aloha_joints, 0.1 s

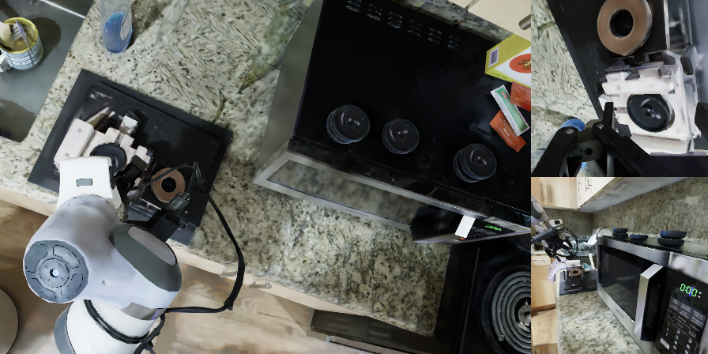R joints 23 13 3 -115 -38 146 6, 631 244 149, 47 -15 -87, -64 62 -46, 75. Camera 452 208 1006, 21 -25 -95, -5 -97 24
[0.395, 0.227, 0.045, -2.015, -0.664, 2.542, 0.100, 0.86]

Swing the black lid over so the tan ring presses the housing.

[0.472, 0.100, -0.012, -2.246, -1.131, 2.536, 0.389, 0.85]
